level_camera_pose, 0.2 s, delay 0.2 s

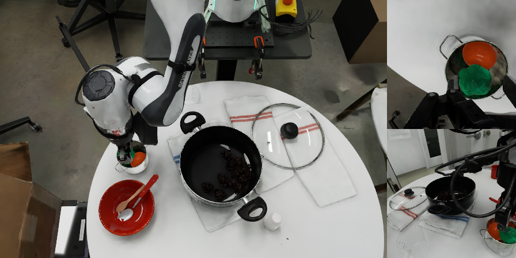R -196 843 357, 0 100 1, 8 1 -100, 55. Camera 947, 0 89 45, 100 0 0
R451711339500600501508501400055

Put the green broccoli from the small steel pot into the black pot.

R450716338500600501508501400055
